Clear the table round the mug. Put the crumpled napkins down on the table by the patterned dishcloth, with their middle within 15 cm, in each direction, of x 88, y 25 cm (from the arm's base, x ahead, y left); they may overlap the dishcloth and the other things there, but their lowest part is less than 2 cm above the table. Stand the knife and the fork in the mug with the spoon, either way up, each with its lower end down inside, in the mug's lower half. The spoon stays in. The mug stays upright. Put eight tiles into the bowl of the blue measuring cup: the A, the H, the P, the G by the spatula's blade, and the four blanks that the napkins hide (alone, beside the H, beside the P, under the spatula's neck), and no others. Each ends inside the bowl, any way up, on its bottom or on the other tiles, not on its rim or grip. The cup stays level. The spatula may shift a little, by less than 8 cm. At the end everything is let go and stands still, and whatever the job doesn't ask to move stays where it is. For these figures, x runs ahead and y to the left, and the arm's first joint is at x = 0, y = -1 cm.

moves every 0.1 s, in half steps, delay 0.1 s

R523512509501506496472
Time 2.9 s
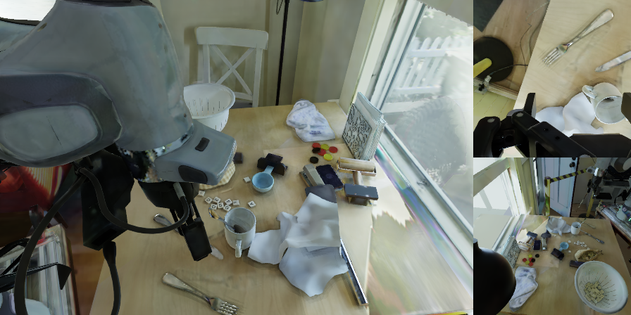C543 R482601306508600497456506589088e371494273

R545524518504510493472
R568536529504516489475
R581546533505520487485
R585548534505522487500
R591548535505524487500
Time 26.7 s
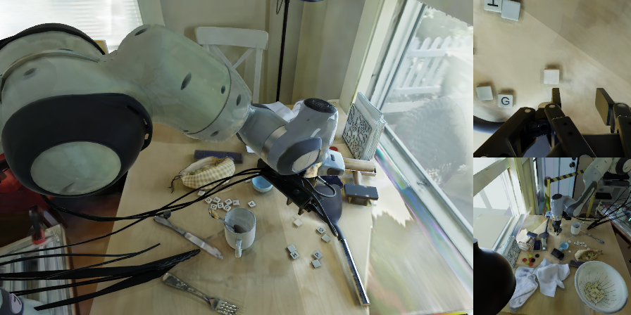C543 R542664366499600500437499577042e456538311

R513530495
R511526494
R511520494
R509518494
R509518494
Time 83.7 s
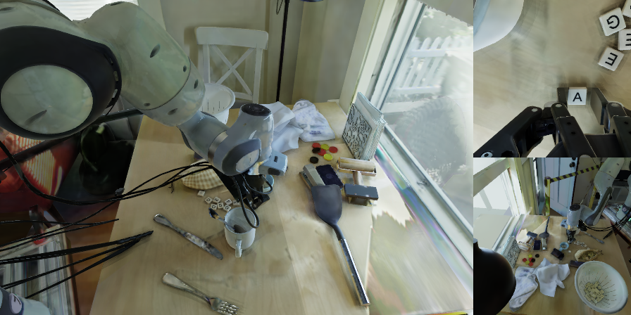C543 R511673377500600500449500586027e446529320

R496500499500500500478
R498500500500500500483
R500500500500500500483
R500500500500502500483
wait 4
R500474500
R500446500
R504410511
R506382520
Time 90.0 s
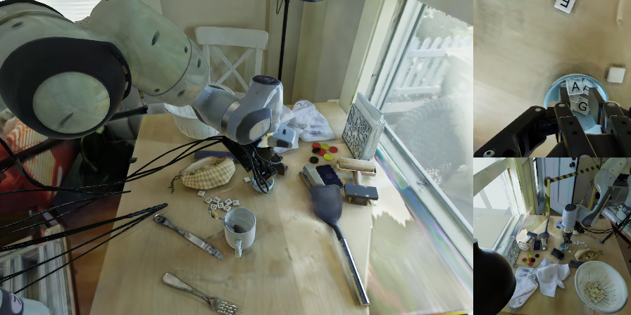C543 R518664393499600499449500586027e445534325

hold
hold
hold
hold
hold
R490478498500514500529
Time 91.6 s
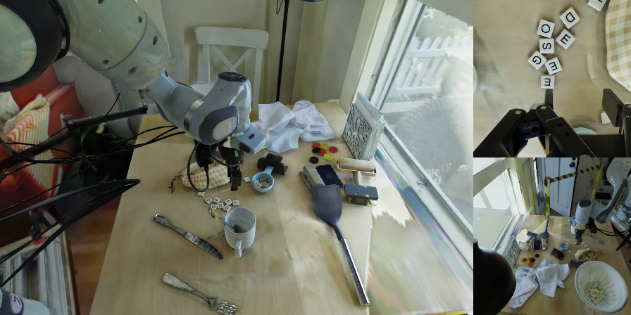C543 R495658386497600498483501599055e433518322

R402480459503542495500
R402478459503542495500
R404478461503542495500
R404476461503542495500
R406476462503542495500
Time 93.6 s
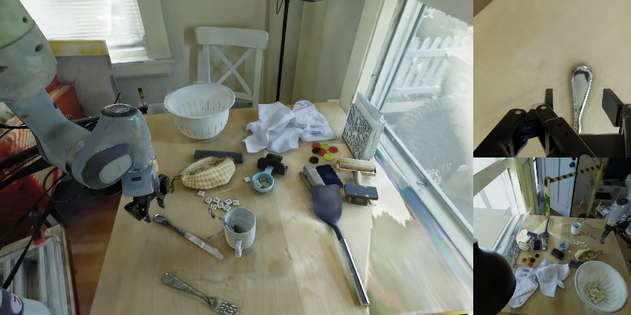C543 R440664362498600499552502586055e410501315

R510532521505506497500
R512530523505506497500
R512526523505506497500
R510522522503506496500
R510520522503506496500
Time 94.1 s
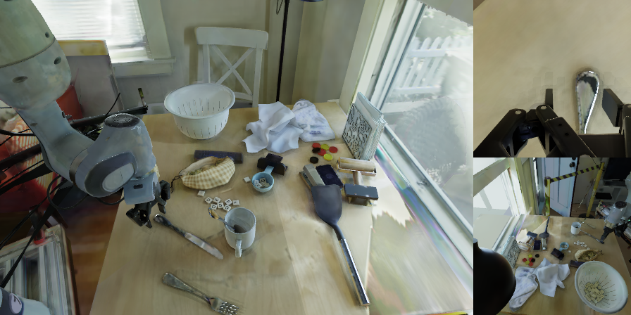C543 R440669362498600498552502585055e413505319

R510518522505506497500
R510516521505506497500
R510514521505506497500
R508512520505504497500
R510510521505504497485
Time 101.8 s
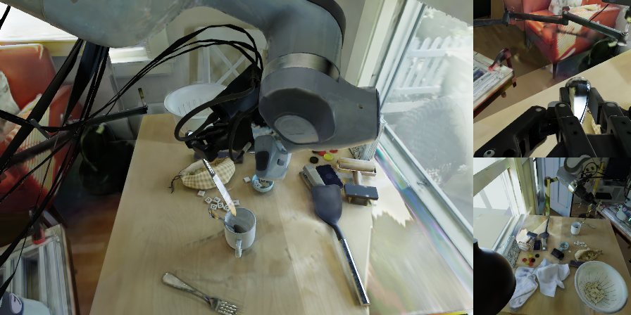C543 R477591358419543540544501590026e430509309

R503488495503496505490
R501482494
R499480496
R499480496
R499486496
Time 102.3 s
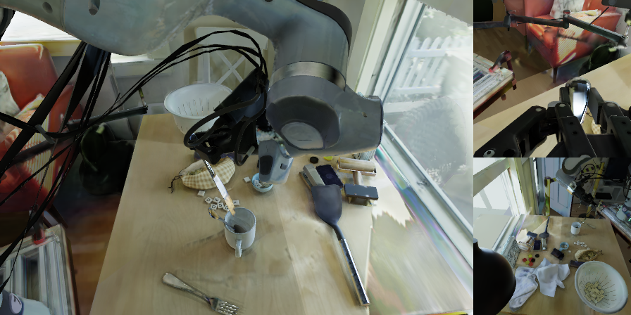C543 R477591358418541540543500590026e433511310

R499490496
R499496496
hold
hold
hold
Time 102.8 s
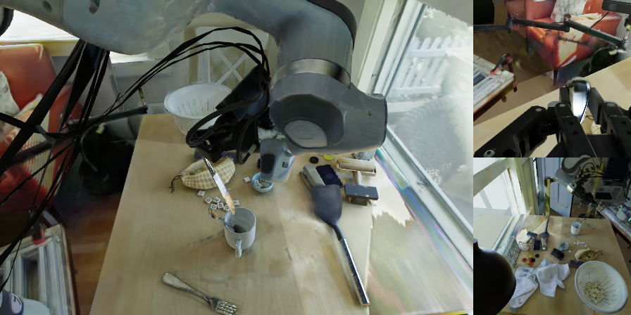C543 R478590358417540540543499590026e433511310

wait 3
R505520495
R512540490
R519558488
R527574487
R531582488
R535584491
R529564496
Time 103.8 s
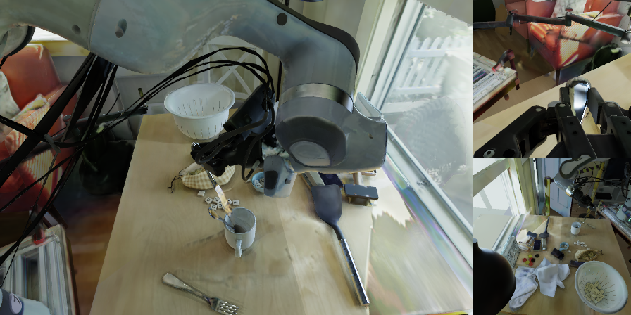C543 R479598355416538539543502590026e437515311

R529558498
R527552498501500494490
R527550498503500495490
R523540499503500495490
R522538501504500493490
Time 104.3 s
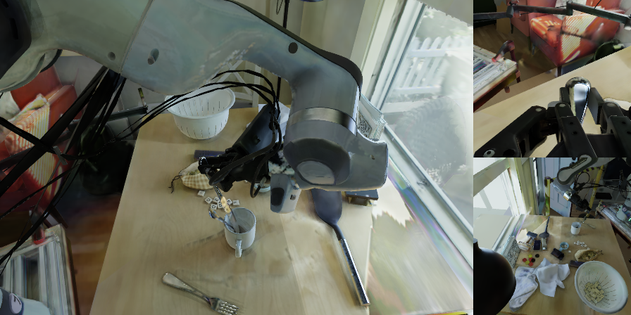C543 R482606354416538539543503590026e442520313

R520536502504500493490
R520534504504500493490
R520534504503500495490
R520534502503500495490
R520534502503500495490
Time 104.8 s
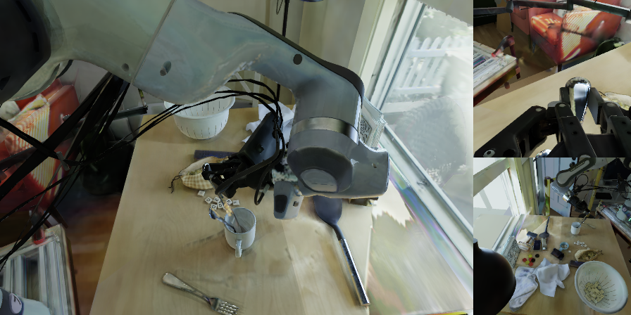C543 R484610353416538538543503590026e444522313

R518532502504500493490
R516526503504500493490
R513520505504500493490
R513516505503500495490
R511514504503502495490
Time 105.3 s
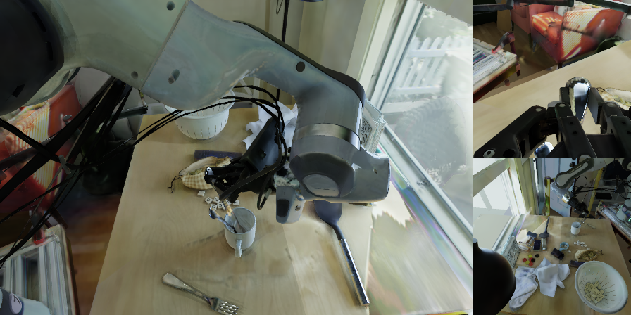C543 R485612353416538538542503591026e445524314

R511514504503502495490
R509512504503502495490
R507508506
R503504505
R501500504
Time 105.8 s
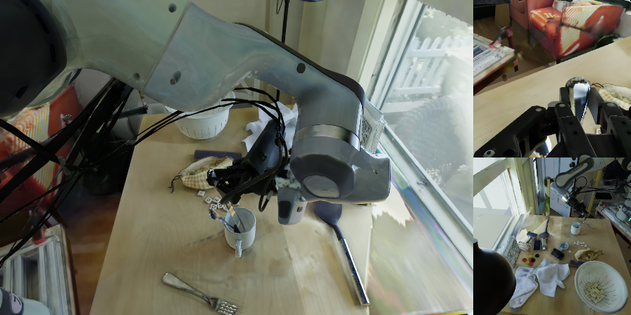C543 R486614353417540539543501590026e445524314

hold
hold
hold
hold
R498500500500500500521
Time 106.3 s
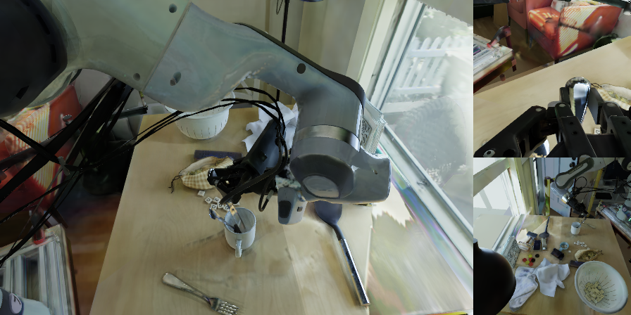C543 R486614353417540539543500590026e445525314

R498500500500500500521
R498500500500500500521
R498500500500500500513
hold
hold
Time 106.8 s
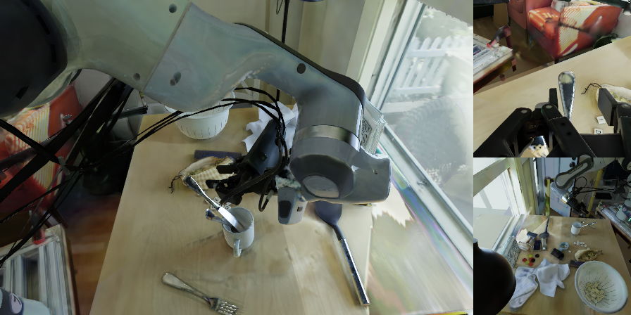C543 R486614353417540539543500590047e445525314

hold
hold
hold
hold
hold
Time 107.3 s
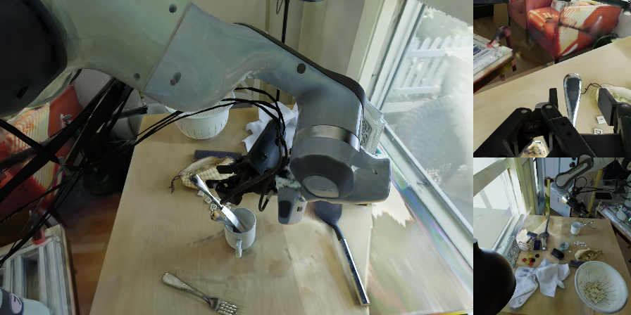C543 R486614353417540539543500590047e445525314

hold
R500474490500500500509
R500450480498500498509
R491446465493500484507
R480448451485500472500
R460464438478500461500
R442478435475500454500
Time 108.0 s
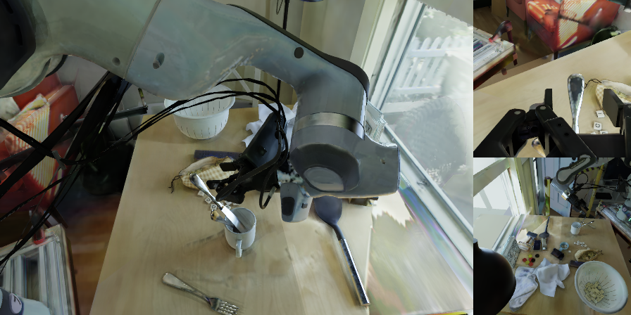C543 R488610350420545539543499590056e443520312

R428490434475500454500
R420496434477500454500
R418500432477502454500
R417502429477502454500
R418502432479504453500
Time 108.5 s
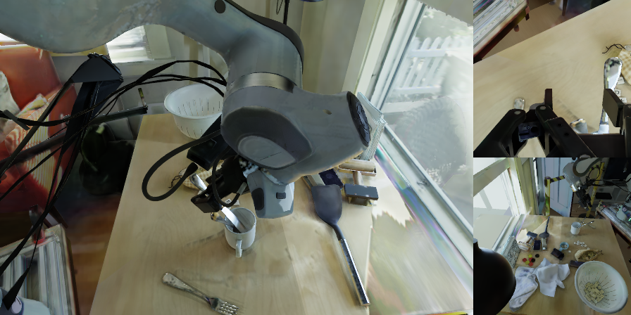C543 R481610337439574527542501591056e420501300

R422504434481504453500
R426508442482504451500
R432512447482502451500
R440522455482502451500
R446528456482502449500
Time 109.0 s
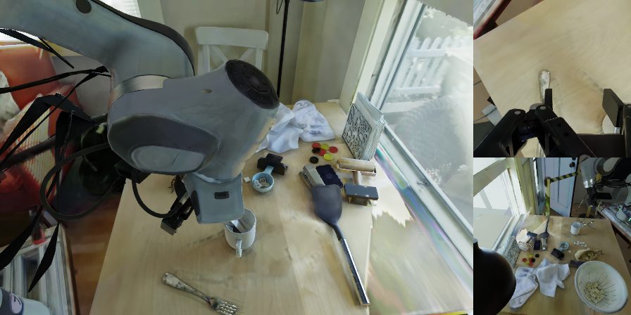C543 R470614325464592515542502591056e398493277

R455548460485504456500
R463564464487504463500
R468576467490504469500
R477586473491502476500
R486590479490502478500
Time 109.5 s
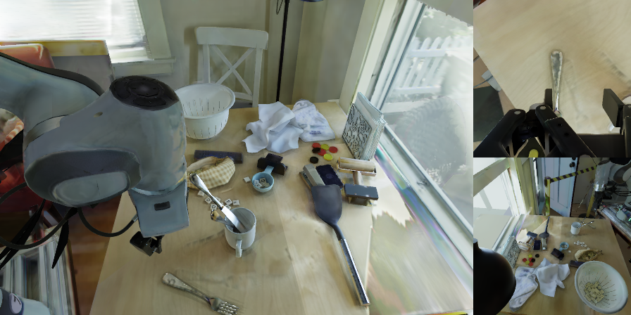C543 R464624320486599507543500590056e385494267

R494594482488502479500
R499570485488502487500
R502574488489502492500
R508580489493502494500
R511592488493500494500
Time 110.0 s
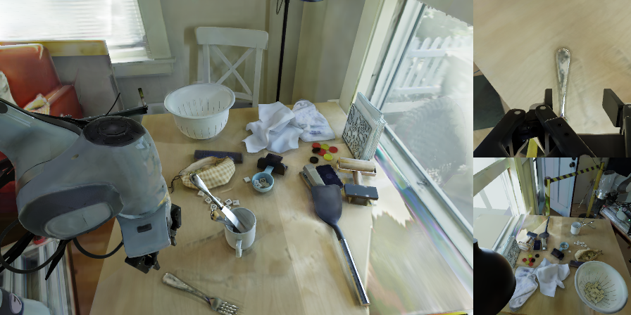C543 R460640318498600503544498590056e391493274

R508574489492500498500
R506580491494500501500
R509586498
R511574498
R511570496494496501500
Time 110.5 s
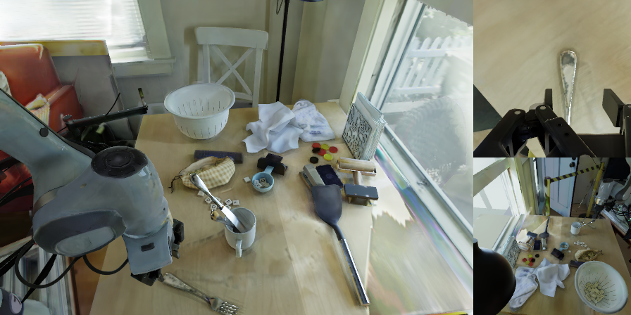C543 R460653317499600503545498589056e404494287

R515564497494496501500
R516560501
R518558500
R517546497
R517542497
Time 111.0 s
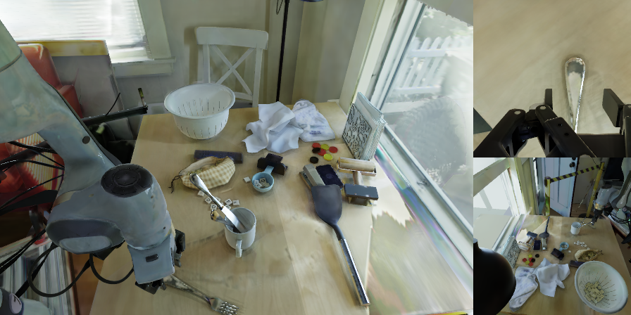C543 R459663317500600501545499589056e415498300

R516536501
R516532503
R514528503
R514524503
R512522502
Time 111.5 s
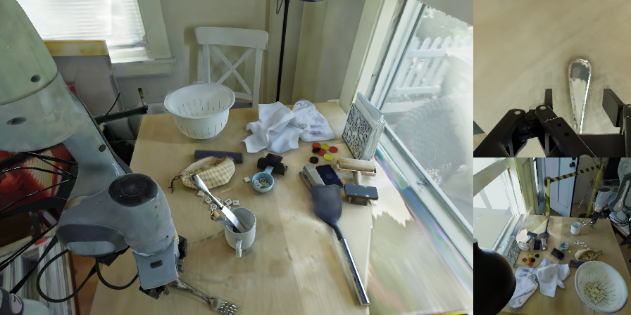C543 R460668316499600500545500589056e421502303

R511520504
R511520504
R511518504
R511516504
R512514502500498500484
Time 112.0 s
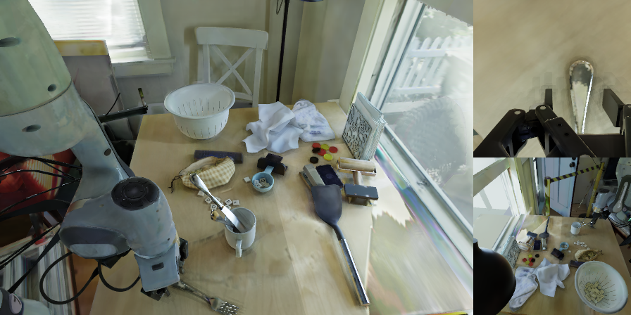C543 R460671316499600500545500590056e425504304

R512512502500498500484
R509512504500498500487
R509512504
R509510504
R511510504
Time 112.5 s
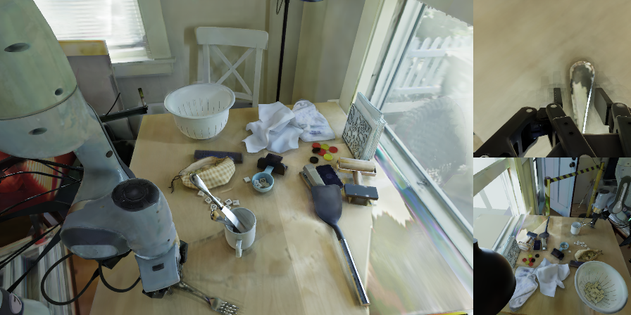C543 R460672316500600500544500590039e426505305

R511508504
R511508504
R510506502
R506506501
hold
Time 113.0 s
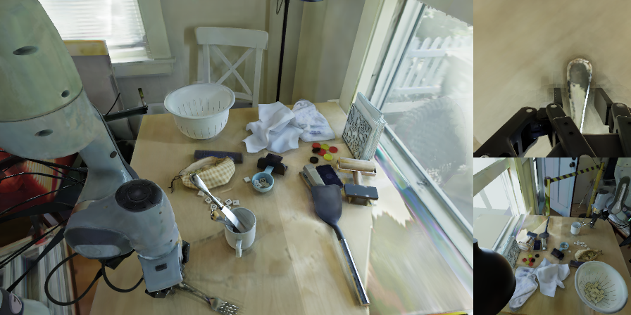C543 R461672317500600500544500590039e427505305

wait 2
R498498502
R498496500
R498496500
R498496500
R498496500
R498496500
R498496500
R498496500
R498496500
R498496500
R498496500
R498498500
R496498499
R496498499
R496498499
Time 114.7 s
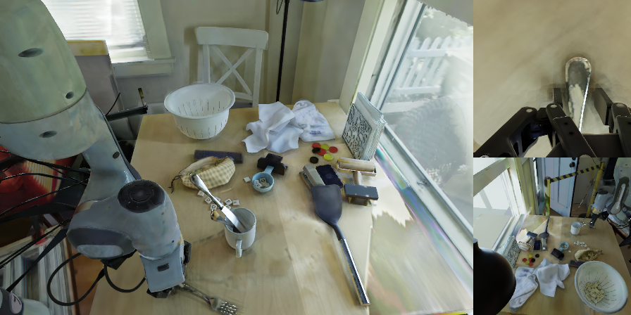C543 R462673317500600500544500590039e428506305

hold
hold
hold
hold
hold
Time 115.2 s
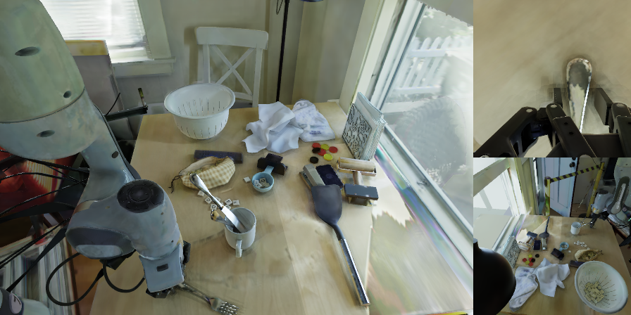C543 R461673317499600500544500590039e427506305

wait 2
R500502500500500500460
R500502500500500500460
R500502500500500500463
R500502500500500500473
R500502500500500500479
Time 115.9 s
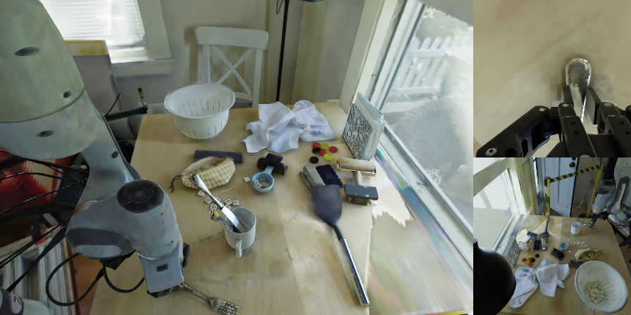C543 R461673317499600500544500590021e427505305

R500502500500500500479
R500502500500500500479
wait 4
R497470493
R495438487
R492394482499496504490
R489358485501492506490
R483340492498482518490e335424312
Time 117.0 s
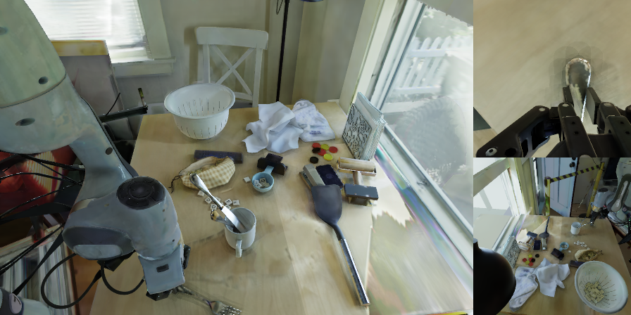C543 R463667313499600498542503590021e420502303

R477328491494474527490e344440299
R482360490495480522490e376460333
R498360489493478521490e399480366
R506368491491474523490
R522374494488468528490
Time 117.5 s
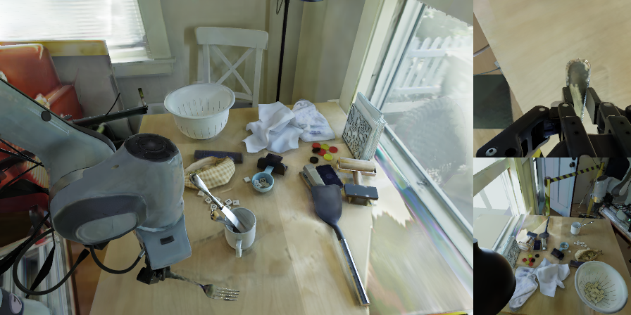C543 R459644312484598493529511595021e400493280

R537378498486462530490
R549396502483460531490
R554414507483460533490
R556432514482460535490
R560448517480460537490
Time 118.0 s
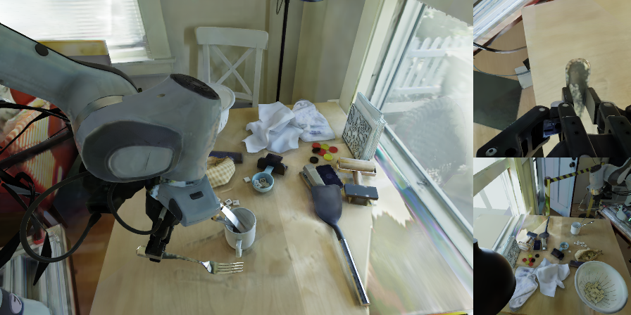C543 R461623312467593481503521598021e397493277

R566458518478460536490
R569464521478460536490
R575466524478460536490
R578466529478462536490
R581466531478462536490
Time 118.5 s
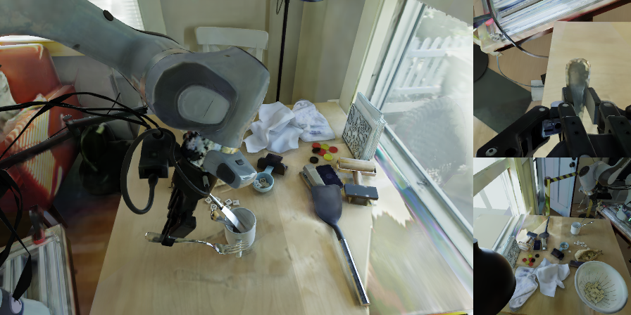C543 R468614314454581463473526593021e408495294

R583468534478460536490
R582470536478460534490
R583472534478460534490
R585472532476460534490
R588470527476458534490
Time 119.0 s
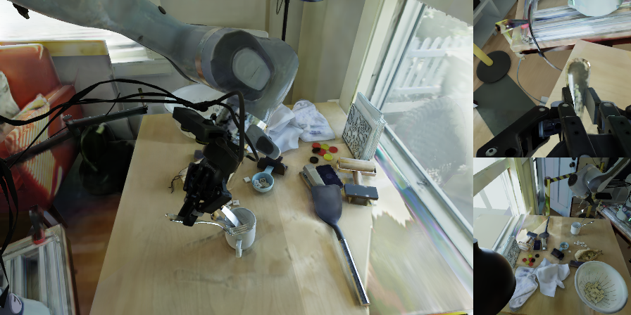C543 R477607320448566445446524580021e419504312

R590472527476458534490
R592474528476458534490
R590482527476458534490
R586490526477460532490
R571500521483470523490
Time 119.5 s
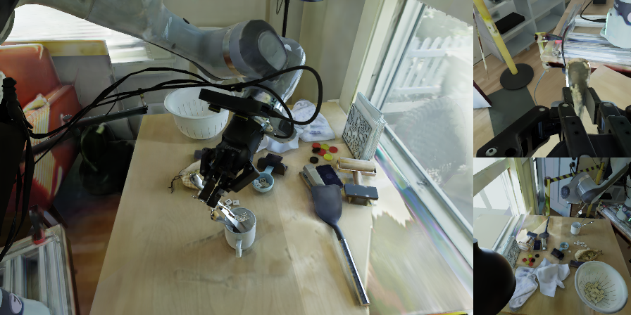C543 R486601324451550428424517563021e427515325

R563508520483472521490
R558510514483474521490
R553510511486474519490
R547514512486476518490
R543518511486478516490
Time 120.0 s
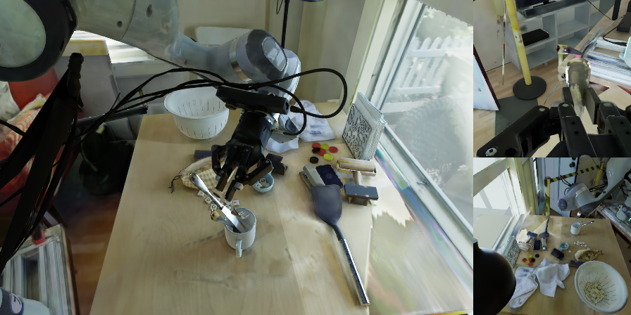C543 R494600327459535416411507546021e432527334

R541518511489480514490
R539518510489480514490
R537518510489482512490
R531514507491486506490
R527510506491490502490
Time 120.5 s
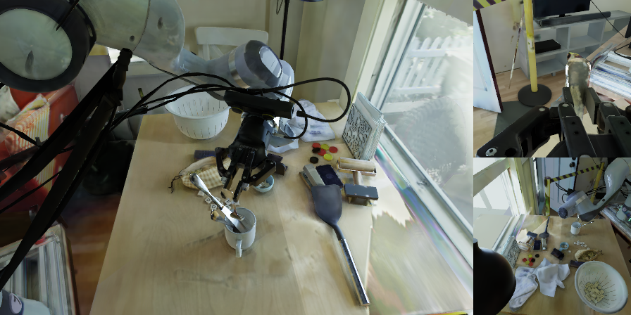C543 R497603328465528411407499536021e433532337

R524506503494494499490
R522504505494494499490
R522504505495496497490
R522504503495496497490
R518506502496496499490
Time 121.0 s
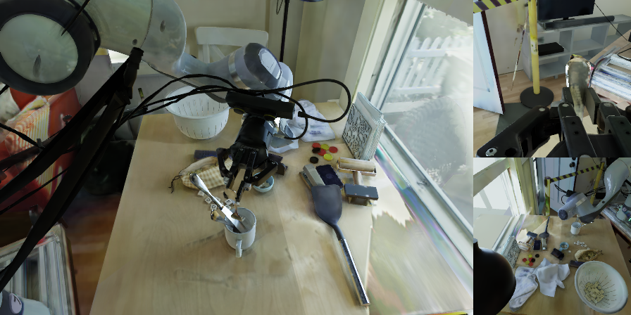C543 R498603329466527410406499535021e434533338

R512506501
R506506501
hold
hold
hold
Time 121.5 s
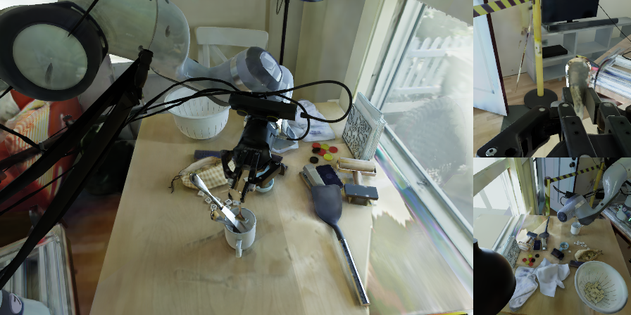C543 R500604329468525409406500533021e435536338

hold
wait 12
R499516504
R500534508
R503552513
R506568518
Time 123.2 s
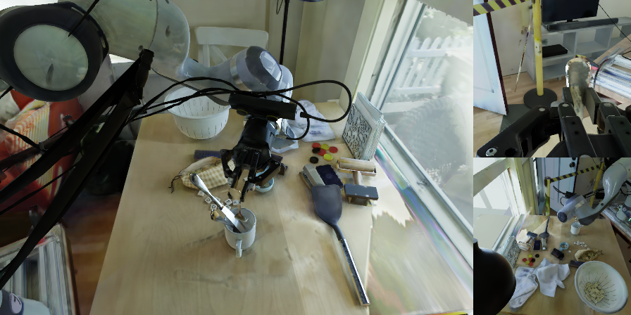C543 R500604329468525409406499533021e435536338

R510580521
R515586526501502494490
R515570524502502492490
R517566524502504492490
R517562524504504493490
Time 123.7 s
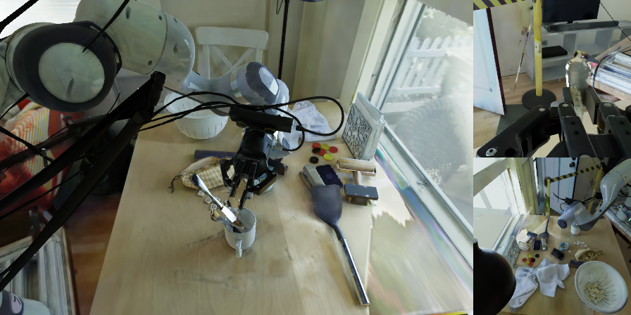C543 R499613331468523408405497532021e437542341

R517560524504504493490
R516552522504504493490
R514548519504504493490
R510546521504504493490
R508546520504504493490
